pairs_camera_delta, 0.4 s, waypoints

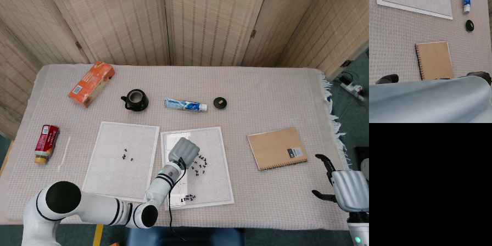R 413 161 666, -42 -11 90, 2 -99 -11, 103, tips -18 69 145, -20 159 147, -29 79 93, -42 84 75, -56 85 63. L 17 139 819, 24 47 85, 52 -80 30, 5, tips 4 100 109, 25 111 140, 24 81 82, 39 86 72, 57 83 68. Camera 875, -2 -42 -91

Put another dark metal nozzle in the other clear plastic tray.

R: thumb thumb_x=+0 thumb_y=+0 thumb_z=+0 middle middle_x=+0 middle_y=+0 middle_z=+0 | L: position x=+28 y=+20 z=+29 rotation rx=+0.3 ry=+0.8 rz=+6.0 grip=-5 thumb thumb_x=+0 thumb_y=+0 thumb_z=+1 index index_x=+0 index_y=+1 index_z=+0 ring ring_x=+0 ring_y=+0 ring_z=+0 little little_x=+0 little_y=+0 little_z=+0
